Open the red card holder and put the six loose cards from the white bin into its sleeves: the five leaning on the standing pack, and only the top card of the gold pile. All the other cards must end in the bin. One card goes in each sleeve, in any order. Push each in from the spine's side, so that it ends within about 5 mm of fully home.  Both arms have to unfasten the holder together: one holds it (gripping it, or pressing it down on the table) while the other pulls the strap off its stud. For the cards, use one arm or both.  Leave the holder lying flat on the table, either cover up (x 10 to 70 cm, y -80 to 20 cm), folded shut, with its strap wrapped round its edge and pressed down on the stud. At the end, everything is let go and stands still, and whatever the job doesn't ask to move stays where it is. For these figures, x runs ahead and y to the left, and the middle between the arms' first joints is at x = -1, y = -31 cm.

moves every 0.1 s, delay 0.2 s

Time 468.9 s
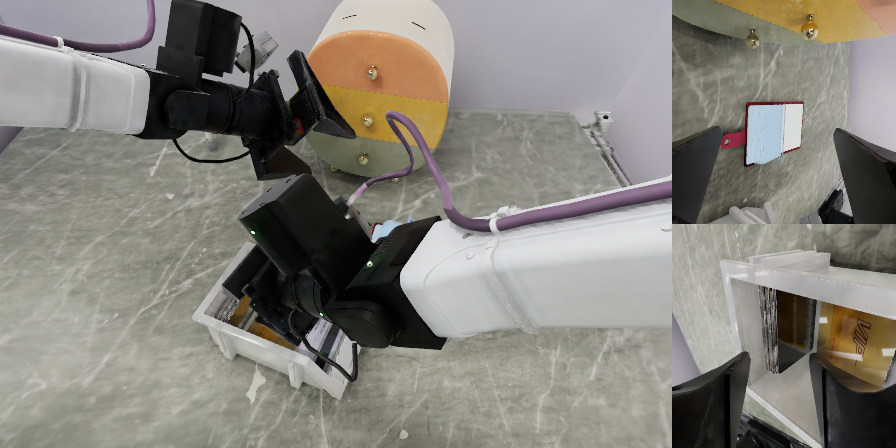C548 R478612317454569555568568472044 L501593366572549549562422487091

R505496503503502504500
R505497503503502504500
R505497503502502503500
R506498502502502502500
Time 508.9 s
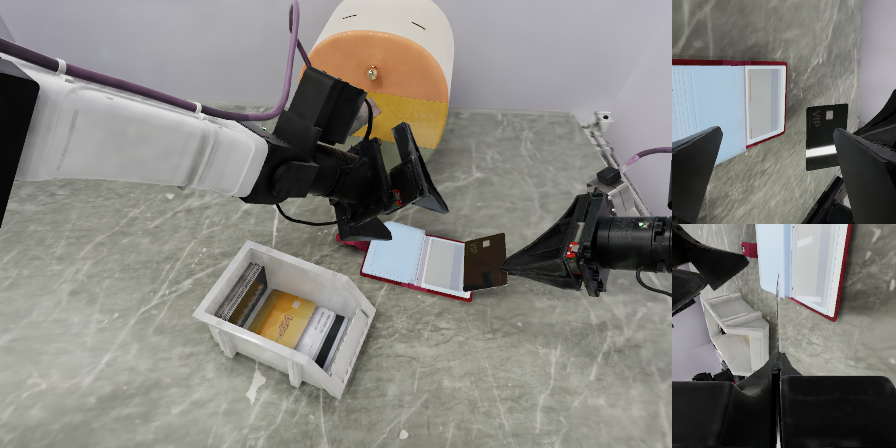C548 R554606329433556549556581484000 L530606346575556535563424484091

R497508519502505500500
R498508517502504499500
R496510516502503499500
R496510513501503499500
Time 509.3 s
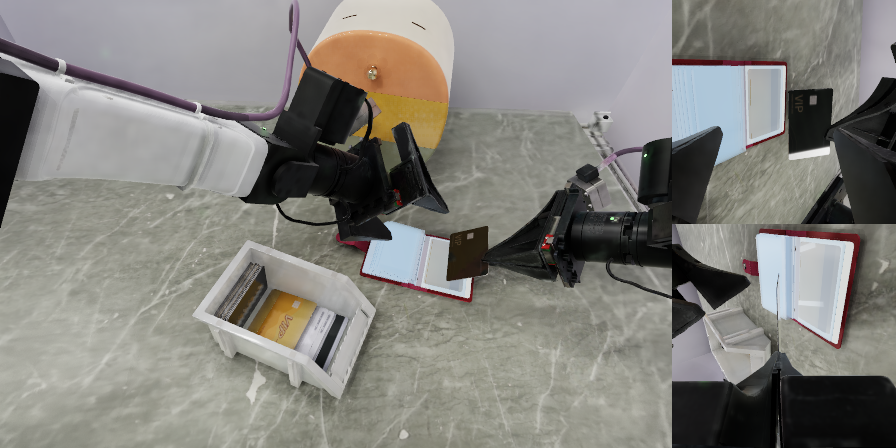C548 R551608333434555551555582484000 L530606346575556535563424484091

R497509512501503499500
R498508512501503499500
R498508512501503499500
R498508511501503499500
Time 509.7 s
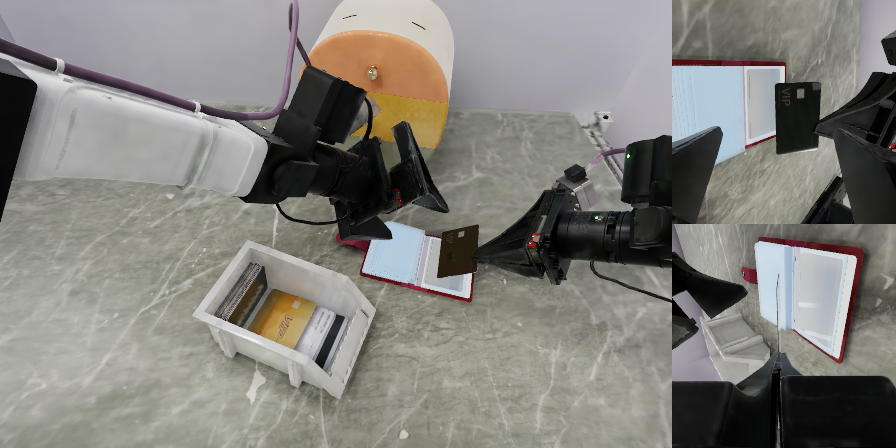C548 R549610336434554552555582484000 L530606346576555535563424483091

R500506510501503499500
R501504508501503499500
R502504507
R502503506
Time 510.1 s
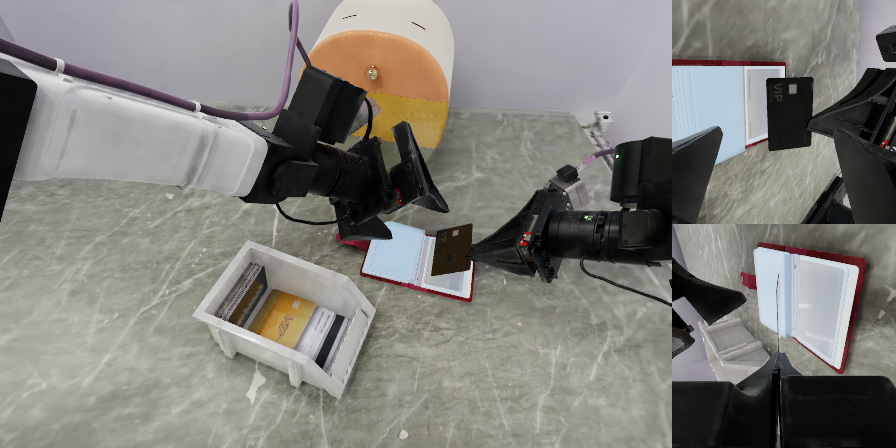C548 R548612337434554552555582484000 L530606346576555535563424483091

R502504505
R502504504
R502503504
R501502502
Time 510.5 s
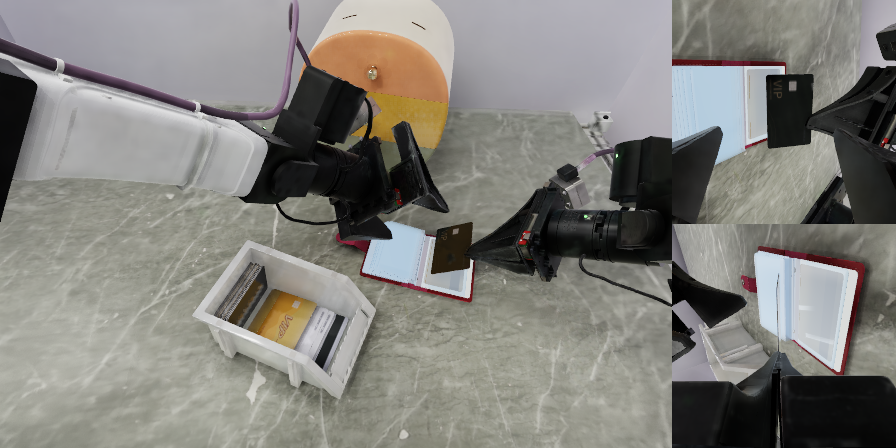C548 R548612338435554553555582483000 L530606346576555535563424483091

hold
hold
hold
hold
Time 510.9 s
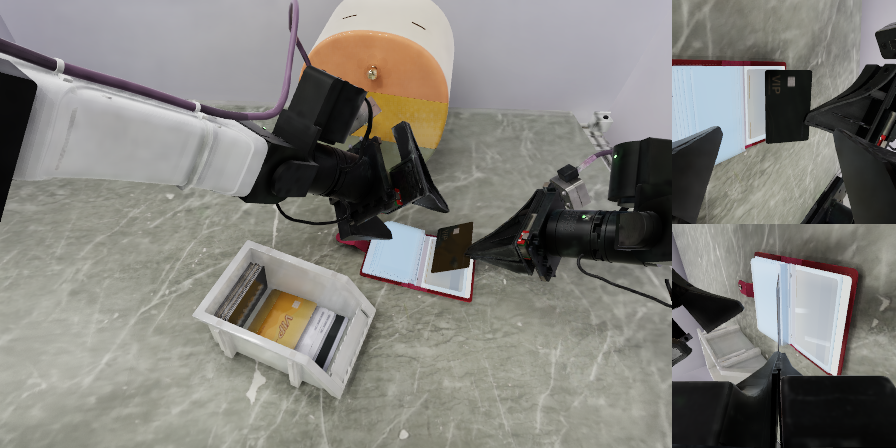C548 R549612338436555554555582483000 L530606346576555535563424483091

R497501500 L500504500
R495501501 L500507499499500501500
R492502501 L500511499498500502500
R492502502 L500513499498500502500
R495502502 L500513499
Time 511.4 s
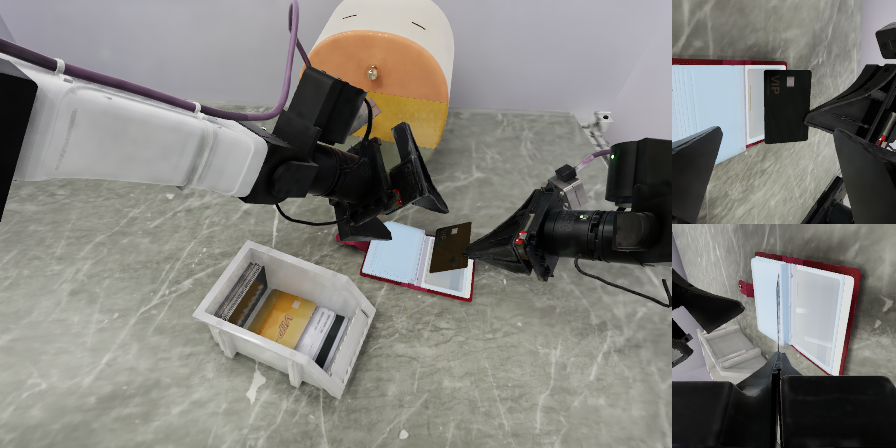C548 R547613339436555553555582483000 L530606346575556535563424484091

R496501503 L500516499498500503500
R496501503 L499519499497500503500
R495501502 L499520499497500503500
R494502502 L499523499496500503500
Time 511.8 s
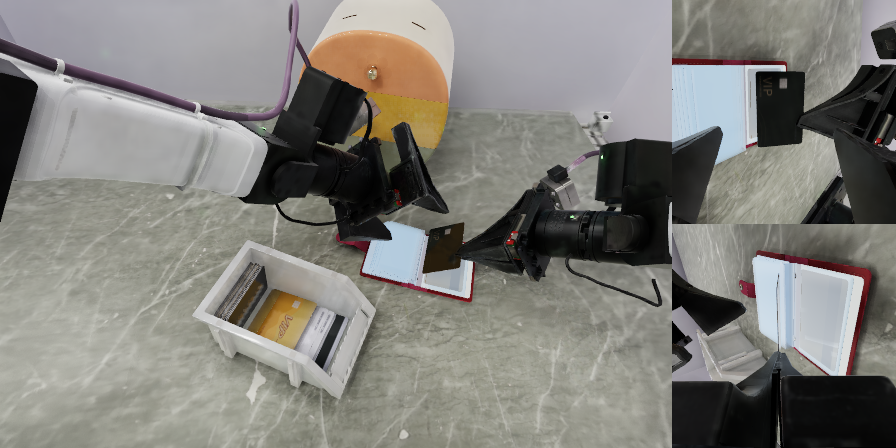C548 R546613339436555553555582483000 L530606346575556535563424484091

R495502502 L499526499496500504500
R496501503 L499527499496500504500
R498501502 L499527499496500504500
R499500502 L499527499496500504500
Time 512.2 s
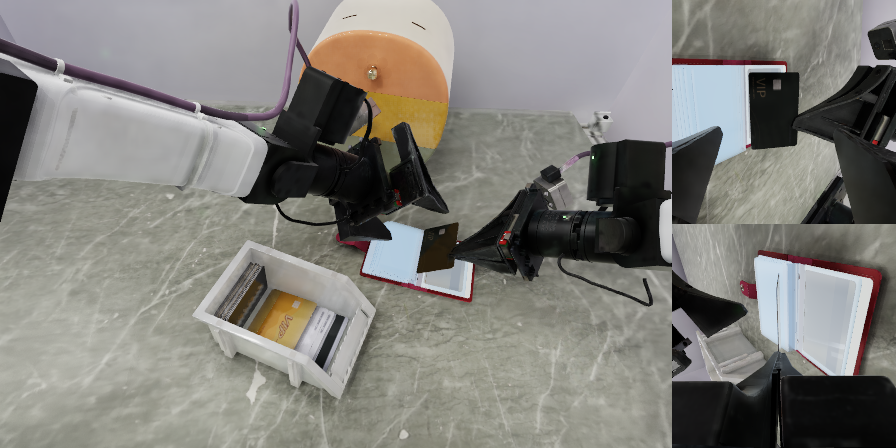C548 R544614339435555553555582483000 L530606346575556535563424484091

L499526499496500504500
L499527499496500504500
L499524499496500504500
L500514499498500502500
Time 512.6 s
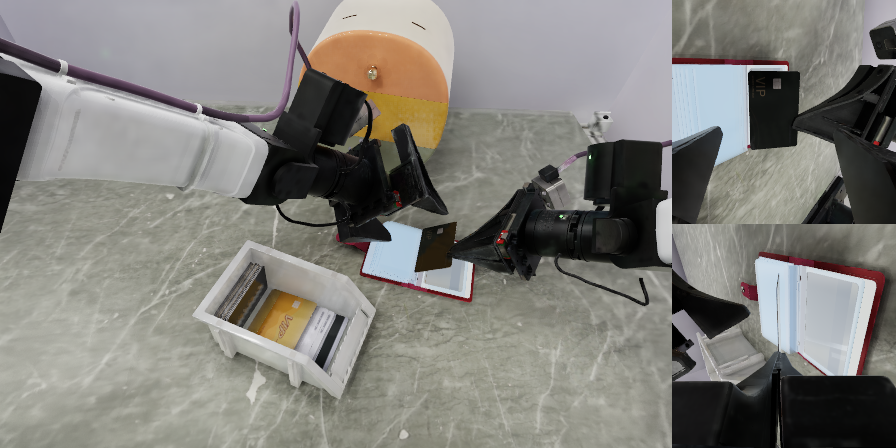C548 R543614340436555553555582483000 L530609346575557534564425485091

L500503500
L500502500
L500502500
L500502500
